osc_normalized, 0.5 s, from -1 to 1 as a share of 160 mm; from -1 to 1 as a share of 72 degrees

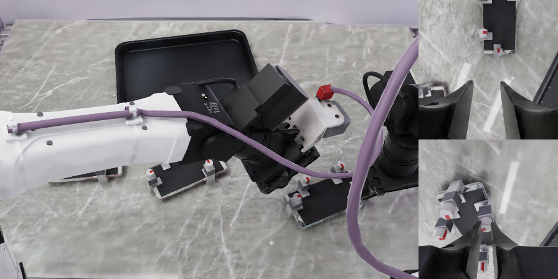R 211 -285 72, 3 -18 -98, -99 -13 0, 14. L 204 -113 155, 25 -61 -75, -93 -37 0, 36. Camera -116 2 711, 57 0 -82, 0 -100 0

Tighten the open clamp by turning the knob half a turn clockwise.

[0.007, -0.022, 0.023, -0.009, 0.004, -0.168, 0.85, 0.000, 0.000, 0.000, 0.000, 0.000, 0.000, 0.17]
